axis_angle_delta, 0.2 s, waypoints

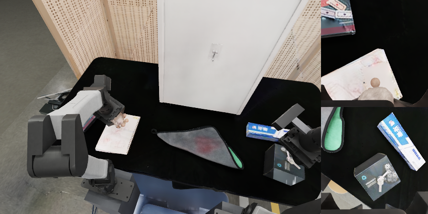R 216 -369 189, 29 -1 -96, 76 -61 24, 41. L 260 317 73, 34 22 -91, 90 -35 26, 54. Camera -114 -3 725, 59 18 -78, 28 -96 -1

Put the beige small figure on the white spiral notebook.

right position: 0.0 0.0 0.0; rotation: 0.40 0.91 0.01 0.1; gripper: 4.3
left position: -0.8 -0.1 -0.5; rotation: 0.31 -0.95 0.02 2.2; gripper: 1.8
